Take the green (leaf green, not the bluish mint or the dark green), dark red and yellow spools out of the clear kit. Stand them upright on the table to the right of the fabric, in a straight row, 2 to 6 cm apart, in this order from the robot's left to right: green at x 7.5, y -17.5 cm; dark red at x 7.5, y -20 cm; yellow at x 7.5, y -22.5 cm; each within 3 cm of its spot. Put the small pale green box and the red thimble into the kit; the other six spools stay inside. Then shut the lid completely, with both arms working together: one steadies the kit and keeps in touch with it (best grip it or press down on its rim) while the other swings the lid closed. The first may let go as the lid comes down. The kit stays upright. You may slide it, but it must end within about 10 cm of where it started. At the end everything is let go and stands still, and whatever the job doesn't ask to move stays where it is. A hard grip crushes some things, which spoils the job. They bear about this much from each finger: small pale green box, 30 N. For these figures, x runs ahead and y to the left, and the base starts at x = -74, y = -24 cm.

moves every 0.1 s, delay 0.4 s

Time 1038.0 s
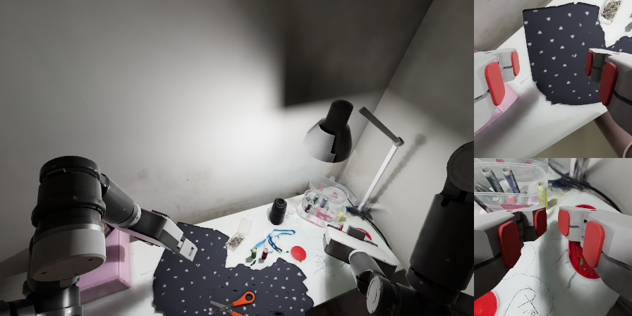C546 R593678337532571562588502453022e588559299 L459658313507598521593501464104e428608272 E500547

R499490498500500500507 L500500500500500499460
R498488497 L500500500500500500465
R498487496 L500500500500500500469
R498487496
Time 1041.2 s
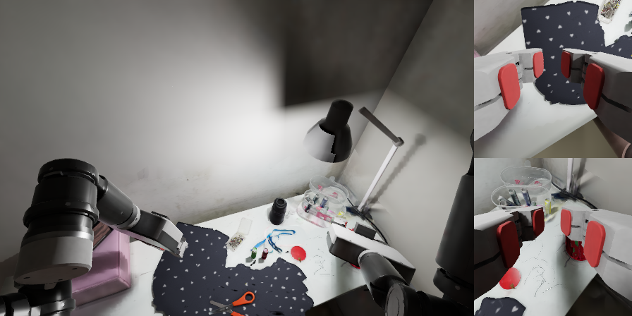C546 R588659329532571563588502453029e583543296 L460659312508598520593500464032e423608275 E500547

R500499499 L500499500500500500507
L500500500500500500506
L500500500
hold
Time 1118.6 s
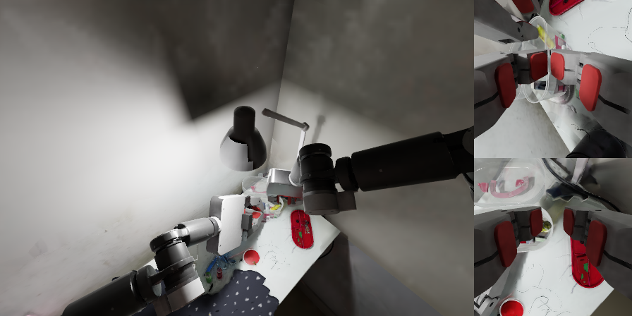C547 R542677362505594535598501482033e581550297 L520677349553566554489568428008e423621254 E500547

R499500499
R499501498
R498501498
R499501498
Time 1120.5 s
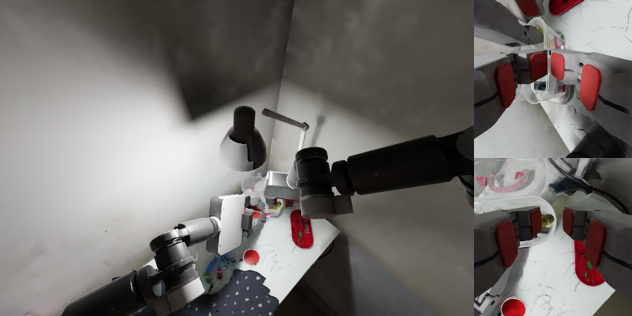C547 R540679360505594534598501483035e580551297 L520677349553566554489568428008e423621254 E500547

R499503501
R499502500
R499501500
R499502501
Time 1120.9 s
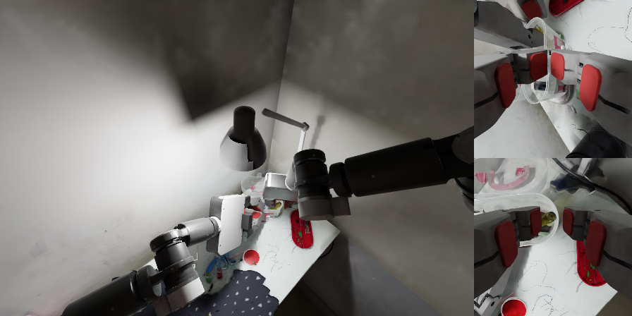C547 R539680360505594534598501482035e579552297 L520677349553566554489568428008e423621254 E500547

R499502501
R500502500
R500502500
R499502500
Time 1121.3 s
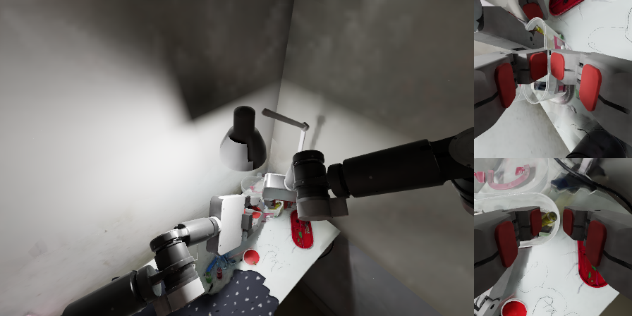C547 R539681360505594534598501482035e579553297 L520677349553566554489568428008e423621254 E500547

R500502500
R499502500
hold
R500502500
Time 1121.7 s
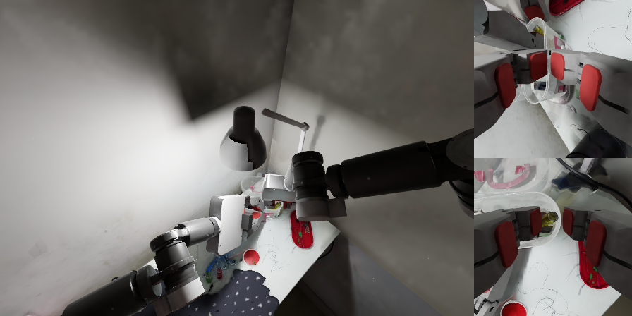C547 R539681360505594534598501482035e578554297 L520677349553566554489568428008e423621254 E500547

R500502500
hold
R500501501
hold
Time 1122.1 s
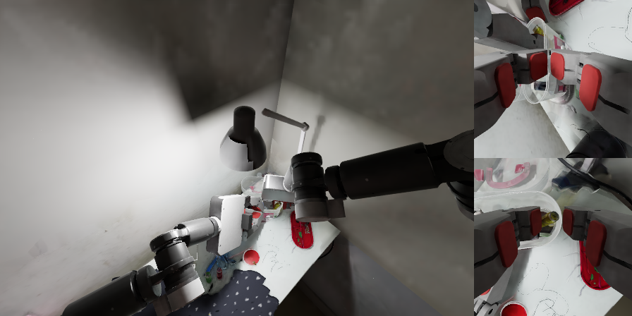C547 R539682360505594534598501482035e578555297 L520677349553566554489568428008e423621254 E500547

hold
hold
hold
hold
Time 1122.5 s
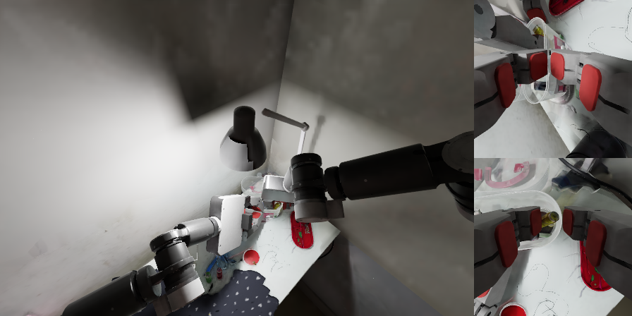C547 R539683360505594534598501482035e578555297 L520677349553566554489568428008e423621254 E500547

R501500500
R501500500
R502500500
R502500499
hold
R501500500
R502500500
R502500500
R501500500
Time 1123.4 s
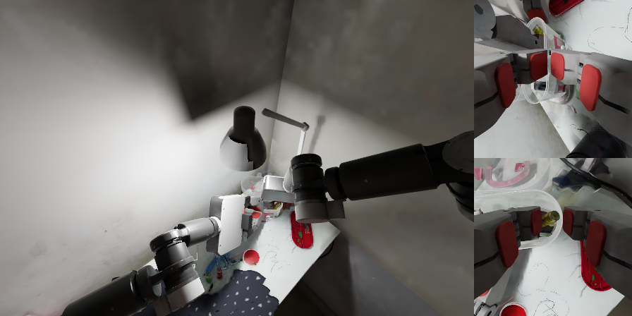C547 R538683360505594534598502482035e578555297 L520677349553566554489568428008e423621254 E500547

hold
hold
hold
hold
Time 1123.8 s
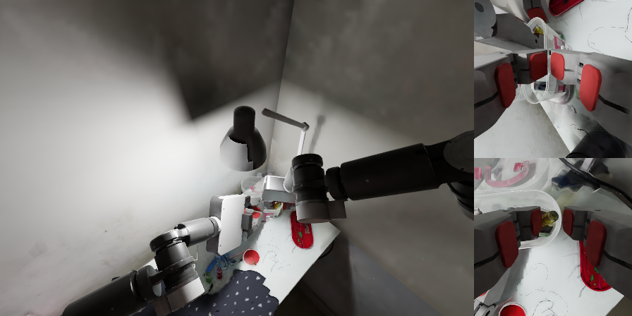C547 R539683360505594534598501483035e578555297 L520677349553566554489568428008e423621254 E500547

hold
R501500500
R502500499
hold
R501500500
R502500500
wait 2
R501500500
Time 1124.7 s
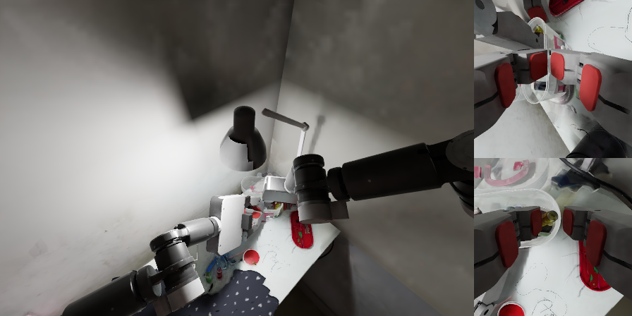C547 R539683360504594534599502483035e579554297 L520677349553566554489568428008e423621254 E500547

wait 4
R501500500500500500492
R500500500500500500492
hold
hold
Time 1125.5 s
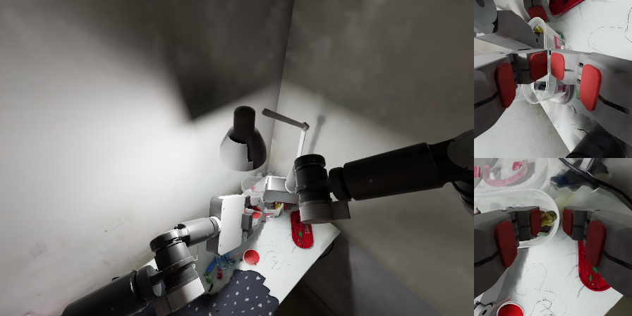C547 R539683360504594534599502483035e579554297 L520677349553566554489568428008e423621254 E500547

hold
hold
hold
hold
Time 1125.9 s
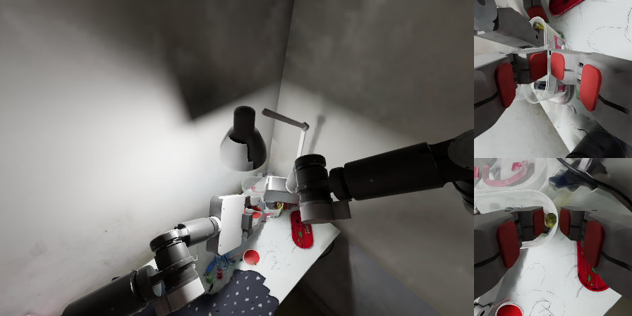C547 R540683360504594534599502483026e579554297 L520677349553566554489568428008e423621254 E500547

R500499500
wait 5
R501499500
hold
R501500500
R502500500
hold
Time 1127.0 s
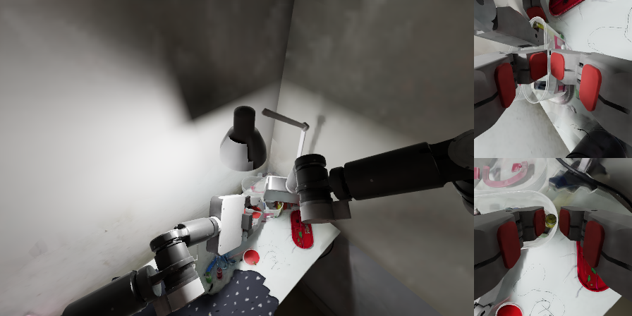C547 R540683360504594534599501483026e580554297 L520677349553566554489568428008e423621254 E500547

R502500499
hold
hold
hold
